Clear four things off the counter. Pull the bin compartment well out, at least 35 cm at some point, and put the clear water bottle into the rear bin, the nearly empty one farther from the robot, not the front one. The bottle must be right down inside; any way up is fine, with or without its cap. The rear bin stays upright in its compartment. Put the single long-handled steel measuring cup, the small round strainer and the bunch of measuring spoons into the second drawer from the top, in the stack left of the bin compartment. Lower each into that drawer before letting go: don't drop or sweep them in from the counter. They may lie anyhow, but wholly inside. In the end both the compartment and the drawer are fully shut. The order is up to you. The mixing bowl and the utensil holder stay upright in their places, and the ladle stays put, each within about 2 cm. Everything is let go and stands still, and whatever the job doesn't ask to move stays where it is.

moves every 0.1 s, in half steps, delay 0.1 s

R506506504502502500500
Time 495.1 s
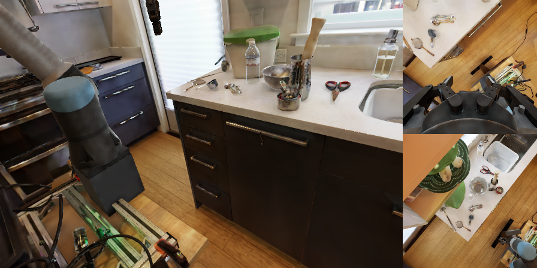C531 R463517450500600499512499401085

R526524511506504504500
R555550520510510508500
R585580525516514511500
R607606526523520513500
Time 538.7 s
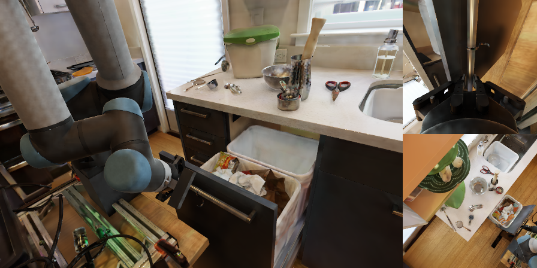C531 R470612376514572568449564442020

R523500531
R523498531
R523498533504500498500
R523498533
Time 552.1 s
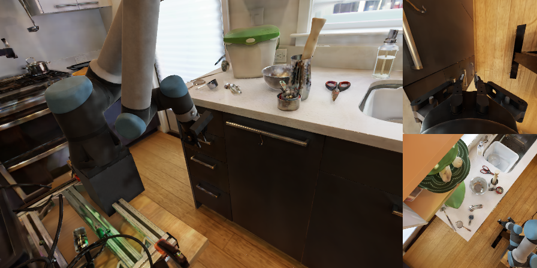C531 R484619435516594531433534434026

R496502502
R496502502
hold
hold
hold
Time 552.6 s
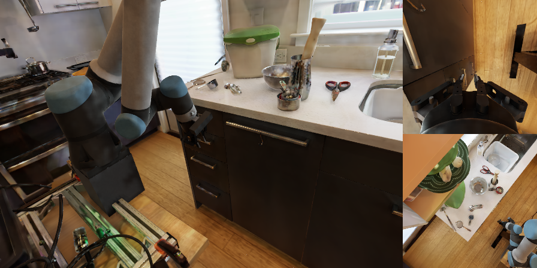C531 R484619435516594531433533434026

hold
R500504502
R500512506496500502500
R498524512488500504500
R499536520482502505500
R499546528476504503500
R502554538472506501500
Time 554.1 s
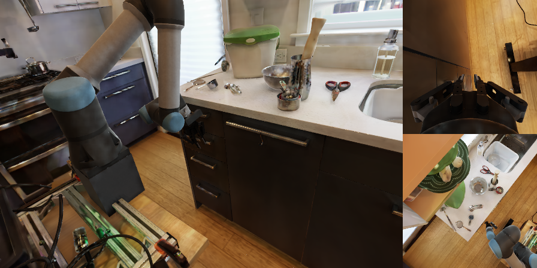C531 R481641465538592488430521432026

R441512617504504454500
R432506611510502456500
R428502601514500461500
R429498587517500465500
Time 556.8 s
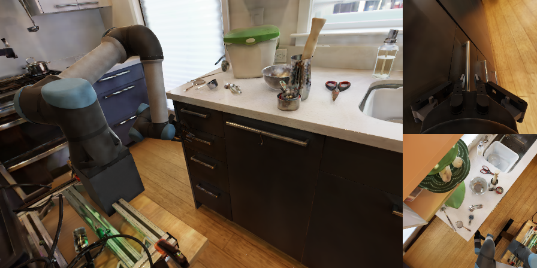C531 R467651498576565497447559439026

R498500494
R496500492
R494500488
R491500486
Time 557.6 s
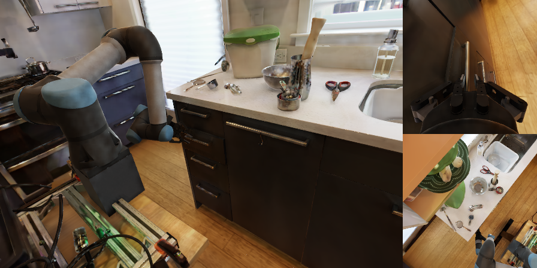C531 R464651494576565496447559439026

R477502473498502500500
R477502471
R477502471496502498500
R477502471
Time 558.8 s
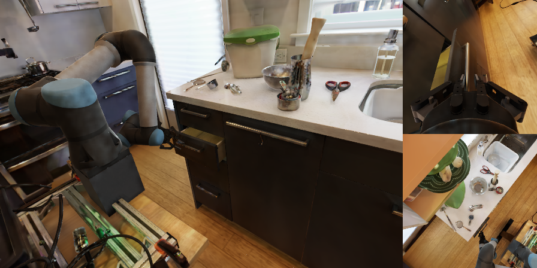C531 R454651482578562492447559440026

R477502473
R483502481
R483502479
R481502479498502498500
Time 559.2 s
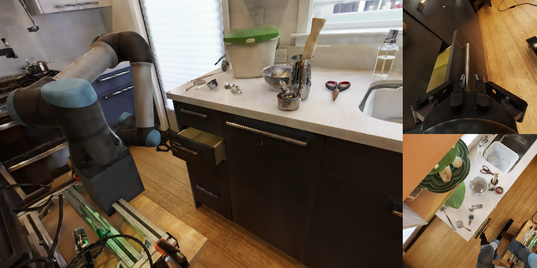C531 R450651478578562491447559439026

R477502473
R477502473
R477502471498502500500
R477502471
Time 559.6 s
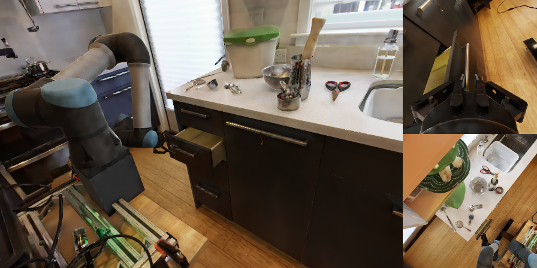C531 R447651474579561490447559439026

R477502471498502498500
R485500481
R485500481
R483500479498502500500
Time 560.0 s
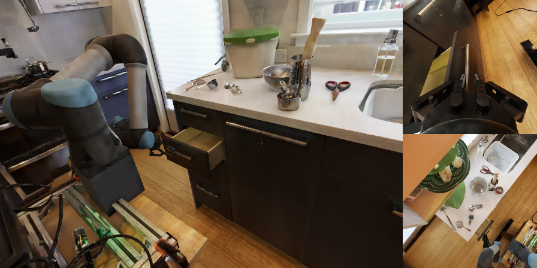C531 R443651470579560489447559440026

R477500473
R477502471496502498500
R477500473
R477500473
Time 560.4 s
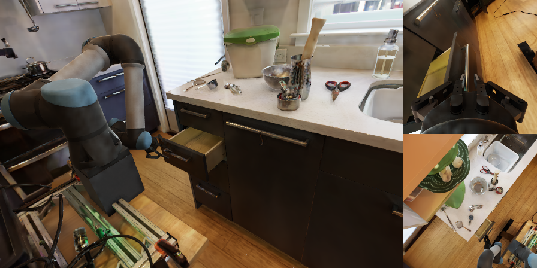C531 R440651466580559487447559439026

R477500473498502500500
R483502481
R483502481
R483500479498500498500
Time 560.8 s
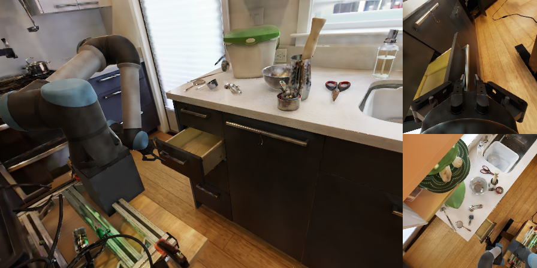C531 R436651462580558486447559439026

R477500473
R477500473498502498500
R477500473
R477500473498502498500
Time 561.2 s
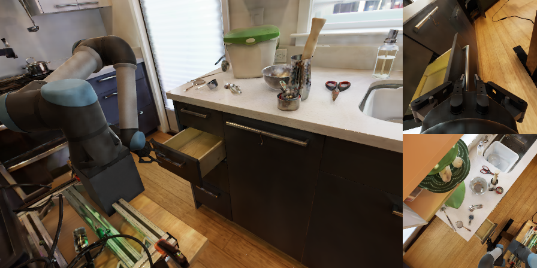C531 R432651458581557485447559439026

R477500473
R485500481
R485500483498502500500
R483500481
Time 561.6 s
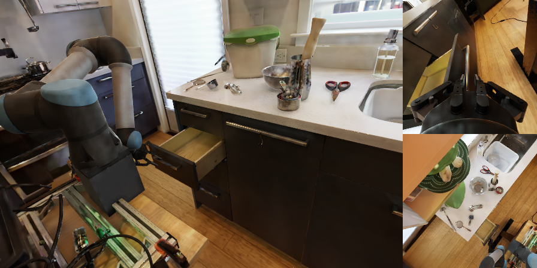C531 R429651454581556484447559439026

R477500473
R477500473498502500500
R477500473
R477500475498502498500
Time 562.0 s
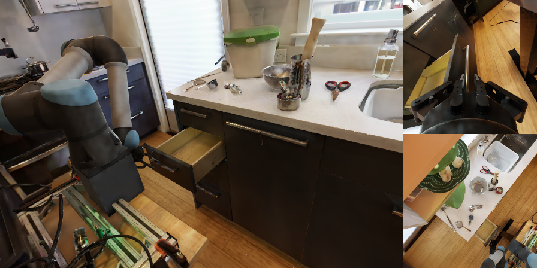C531 R426651450581555483447559439026

R477500475
R483500483
R485500485500502500500
R485500487
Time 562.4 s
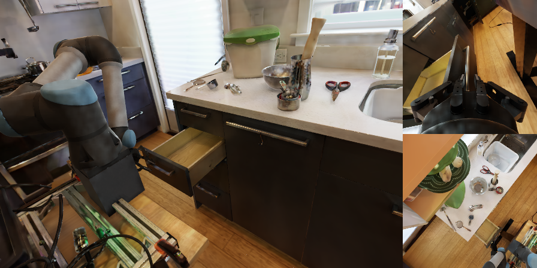C531 R422651446582554482447559439026

R485498485
R488498488498502500500
R488494494
R486492501
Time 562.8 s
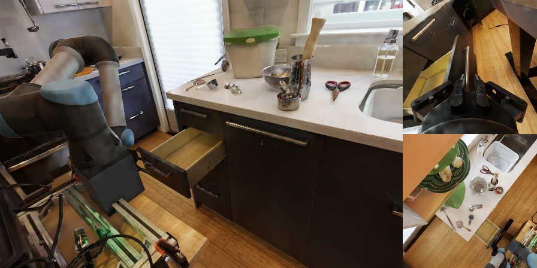C531 R420651443582554481447559439026

R482486509
R478482511
R474478511
R482484507
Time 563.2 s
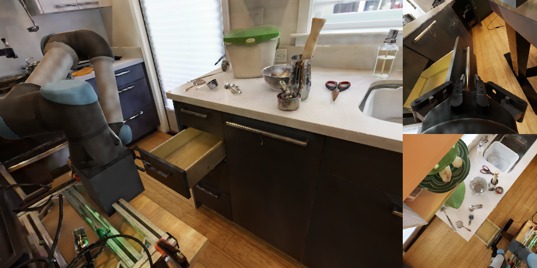C531 R417649444582554480447558439026

R488480504502500502540
R494474502502500500540
R492466500502500500540
R492466500500500500536
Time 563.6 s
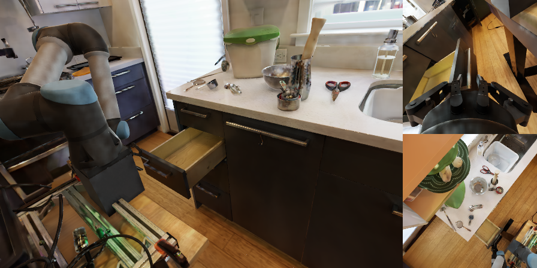C531 R415645444582554480447559439045

R490466500500500502524
R490464500500500500511
R492464500
R494474500
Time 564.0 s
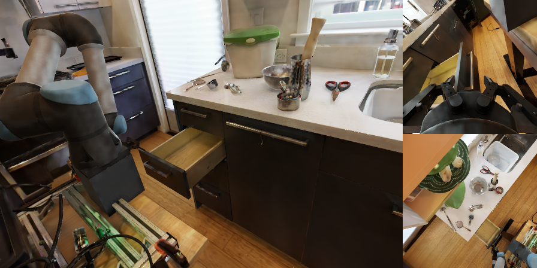C531 R413639444582554480447559439075

R498486502
R498496502
hold
hold
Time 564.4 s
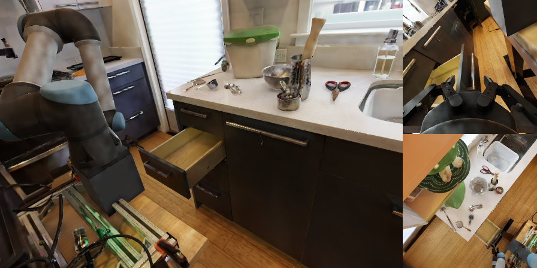C531 R413637444582554480447559439075

hold
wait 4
R500498502498502502500
R502490508496504508500
R503480518493508516500
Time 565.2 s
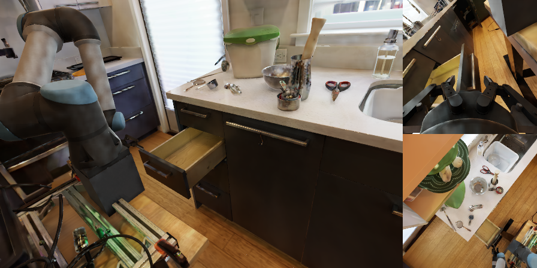C531 R413637445581554480446558439075

R505468528489512524500
R508456538485514533500
R514444541486514539500
R518430545488512547500
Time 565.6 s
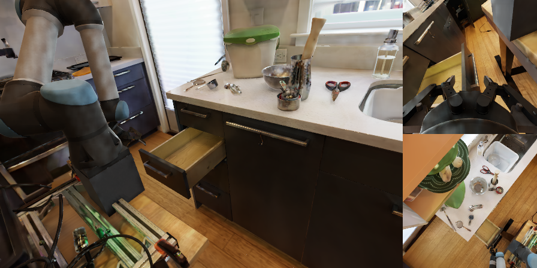C531 R414631450570565470433544440075

R522420545492512550500
R526410545496508554500
R530402541502504552500
R532396537510500552500
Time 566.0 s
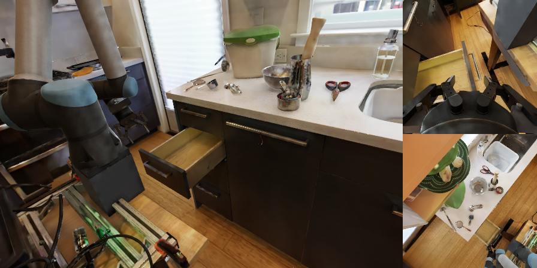C531 R417616458544582463420517443075

R531394531516498547500
R531396525520494545500
R529400519524492537500
R527408513525490531500
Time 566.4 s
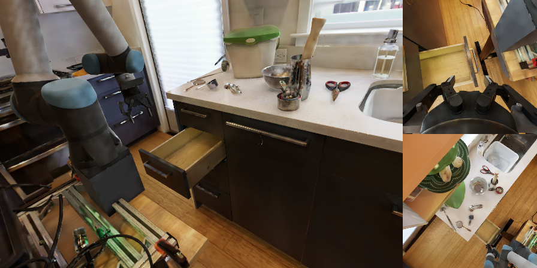C531 R423597464518594473419498441075

R520418509525492523500
R516432505521492519500
R512450504517494513500
R508470502510496508500
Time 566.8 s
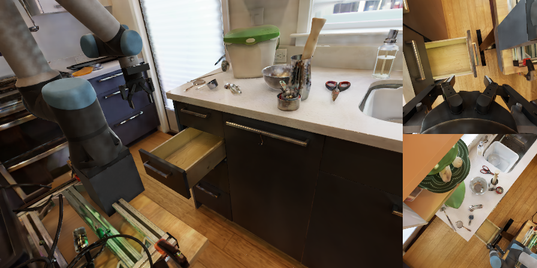C531 R426582465505599488423496437075

R504488500
hold
hold
hold
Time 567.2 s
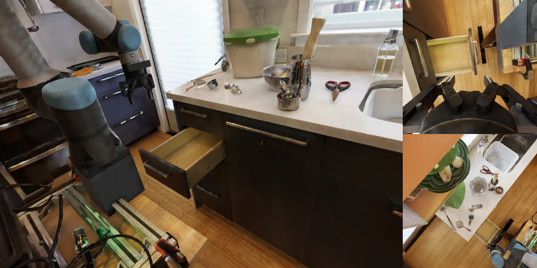C531 R427580466503600491424496436075

hold
R510498508500498500500
R533490533500490502500
R569478569502482502500
R606468602502474504500
R639466622504468504500
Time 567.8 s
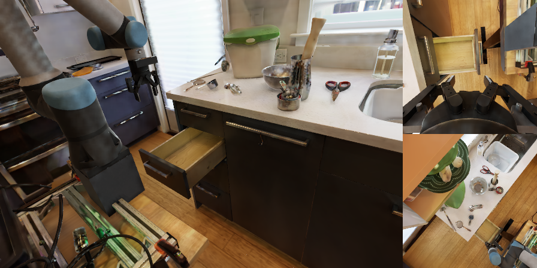C531 R434577473502600492429496430075

R665468631504462506500
R684474633506460506500
R693482624506458504500
R691494610506460502500
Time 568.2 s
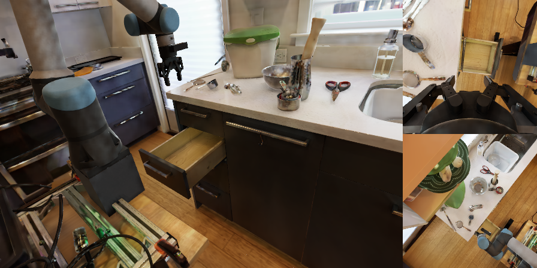C531 R464572496501600495447496415075

R680502591506462502500
R657508572506468502500
R622510551504476502500
R577510529502484500500
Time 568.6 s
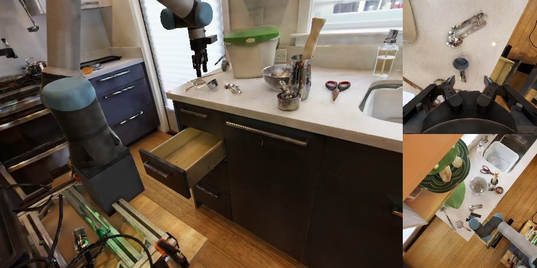C531 R495572512500600499468499405075

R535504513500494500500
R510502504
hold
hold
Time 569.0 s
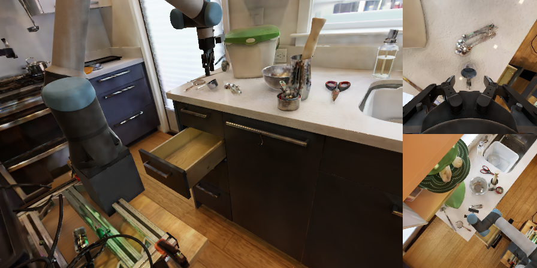C531 R502573515500600500472500404075

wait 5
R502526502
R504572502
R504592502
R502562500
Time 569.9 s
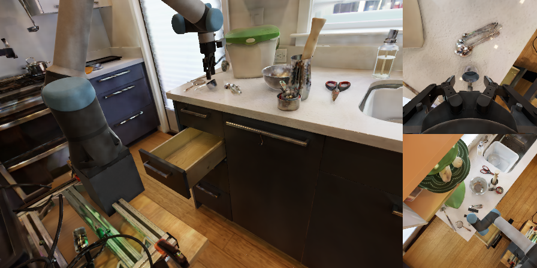C531 R503580515500600500472500404075

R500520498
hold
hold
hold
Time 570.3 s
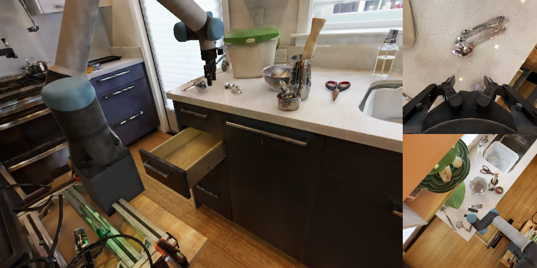C531 R503585515500600500472500404075

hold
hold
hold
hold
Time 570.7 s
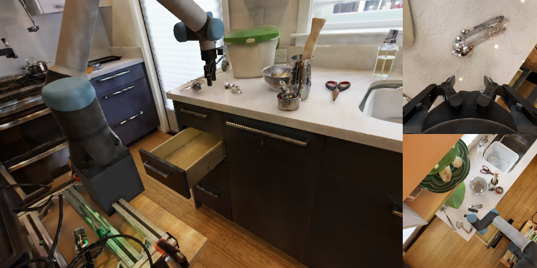C531 R503585515500600500472500404075

R492484500
R478456503500506500500
R470444503500508500500
R478462503500508500500
R492486502
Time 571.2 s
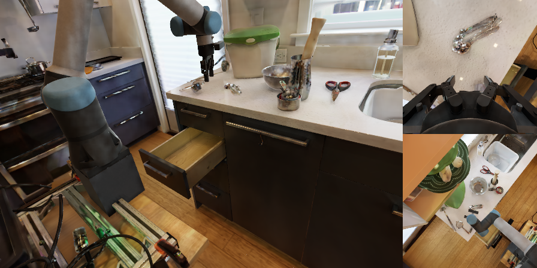C531 R500579515500600500468499405075

hold
R498498502
R498498502
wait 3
R464486495500504500500
R399468478500514500500
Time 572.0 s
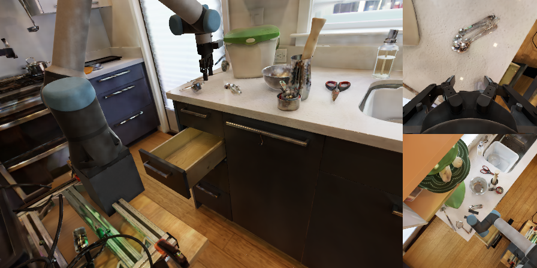C531 R499578515500600499467499405075

R373462469500520500500
R417476479502514500500
R476492495
hold
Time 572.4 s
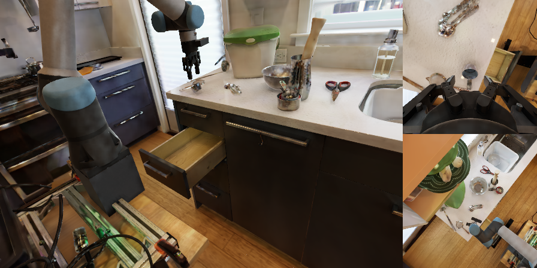C531 R482573511500600500459500409075

hold
hold
R500528498
R498574498500506500500
R496592496498508500500
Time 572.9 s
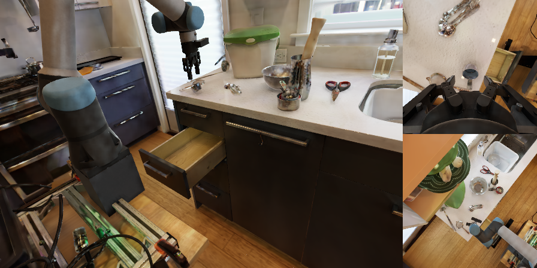C531 R482575511500600500459500409075

R496562496498506500500
R498522498
R498504498
R500504500
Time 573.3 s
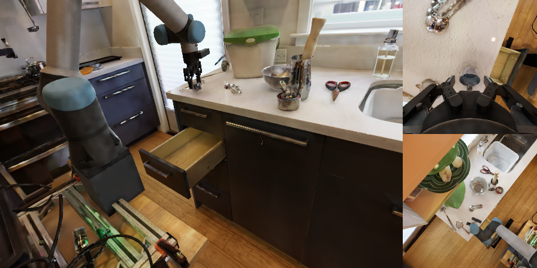C531 R482584511500600500456500410075

hold
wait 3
R500510500
R500518500
R500520500
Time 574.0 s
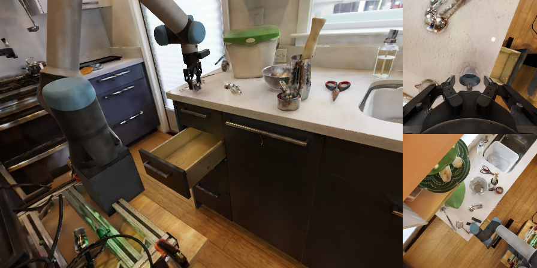C531 R482585511500600500456500410075

R500516500
R498510498500500500460
R498506498500500500460
R498504498500500500460
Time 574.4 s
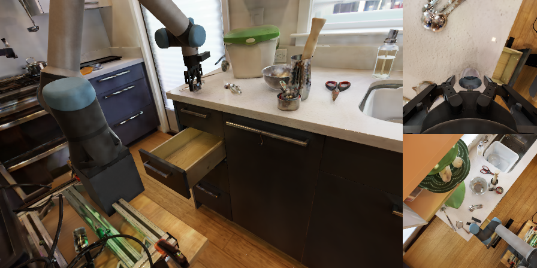C531 R482588511500600500456500410066

R498502498500500502460
R498502498500500502460
R498500498500500500460
R504496498500500500460
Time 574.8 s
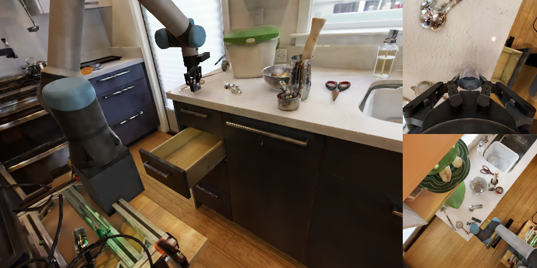C531 R482588511500600500456500410048

R508492496
R510480498
R508468498
R508462500
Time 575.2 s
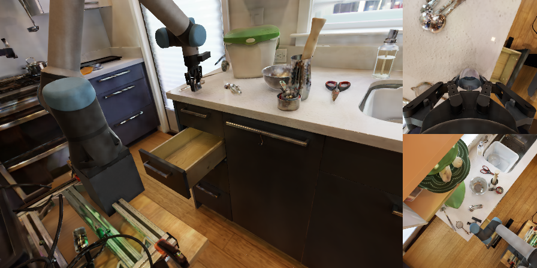C531 R483587510499600499457499410048

R510460498
R510460500
R510460500
R510460500
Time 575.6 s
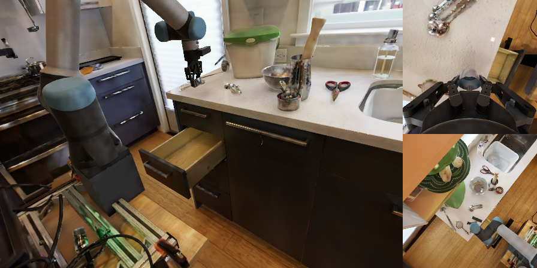C531 R483581510499600499457499410048

R510466500
R508478500
R506488500
R504492500
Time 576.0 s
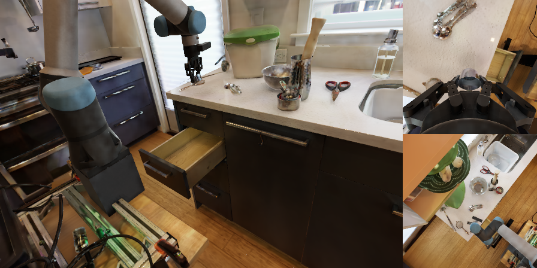C531 R484577509499600499457499410048

R504492502
R504494502
R504494502
hold
hold
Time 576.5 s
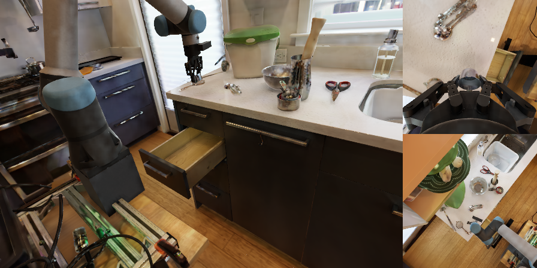C531 R485576510499600500457500410048

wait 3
R496500492
R483504469500504500490
R465512435500506500490
R446518404498508500490
R429524381498510500490
R415530367498512502490
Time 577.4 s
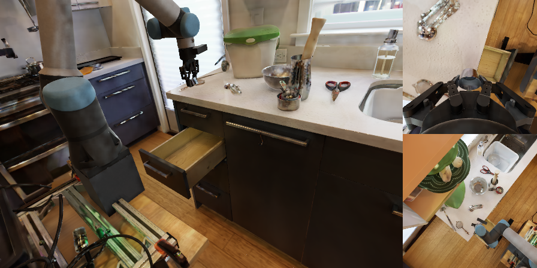C531 R478578497499600499453499412048

R404536362500512502490
R398538364498510502490
R399538374498510500490
R408536394498510500490
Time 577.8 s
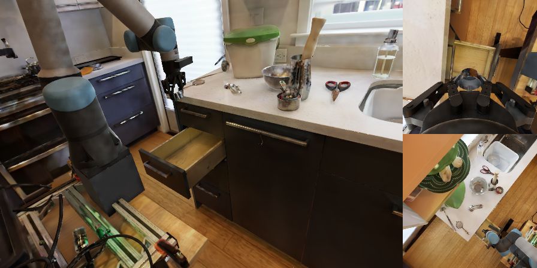C531 R461584473498600499447498415048

R425530417500508500490
R450520448
R477510475
R494504494
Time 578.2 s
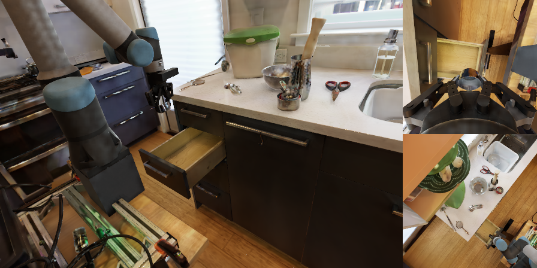C531 R449588460498600499444498417048

hold
R498502498
R498502498
R498502498
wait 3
R502506500
R510514506
R525530515500502500490
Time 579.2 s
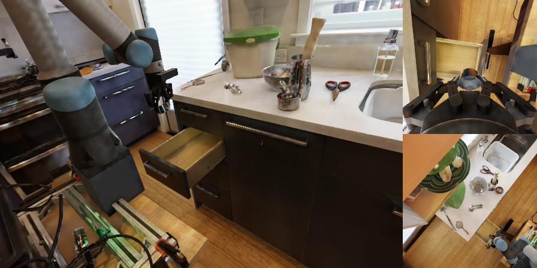C531 R449589459498600499444498417048

R539546522502504500490
R551564528504506498490
R557578530504506496490
R559594530504506496490
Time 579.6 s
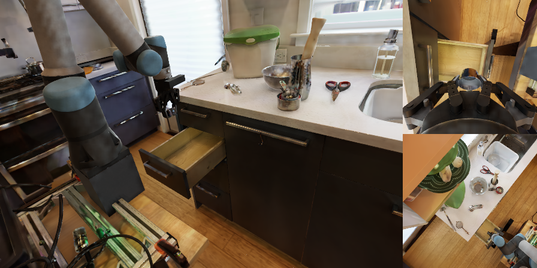C531 R455598463499600500442499419048

R557608526504506496490
R553622518504506498490
R545628512504506496490
R534632505504506496490
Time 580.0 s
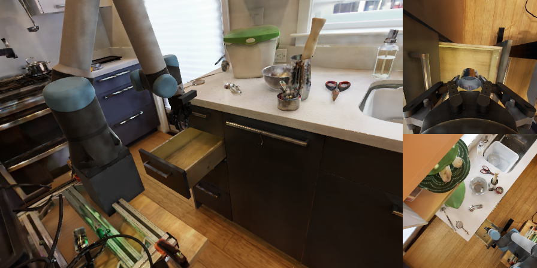C531 R465618467501600502439503421048

R520630499506506496490
R510626492504506498490
R500616488504506498490
R493602484502504498490
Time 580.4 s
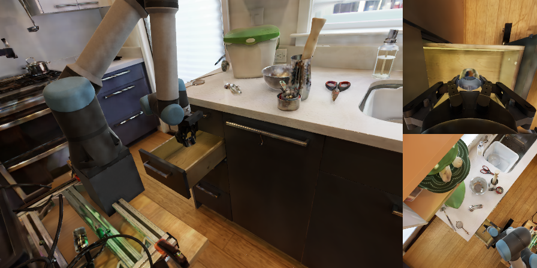C531 R468641467504600505436506423048

R489584484504504498490
R489564486
R492540492
R498518496
